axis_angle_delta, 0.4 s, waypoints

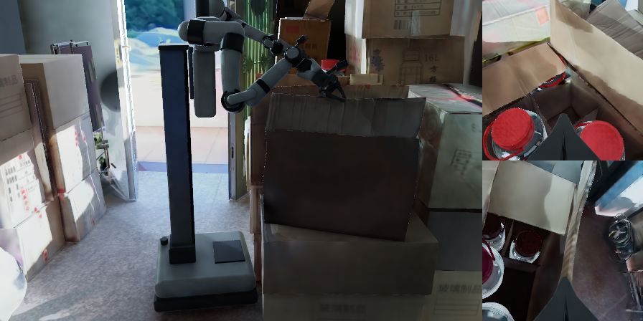R 516 -399 1049, 66 -45 -60, -24 -88 40, 0. L 540 115 1104, 65 -64 -41, -70 -71 0, 0. Base. Camera -63 -1870 1370, 13 93 -34, 99 -14 0

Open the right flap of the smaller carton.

right position: -2.0 -4.2 0.5; rotation: -0.26 -0.83 -0.49 3.6
base: 0.0 0.0 0.0
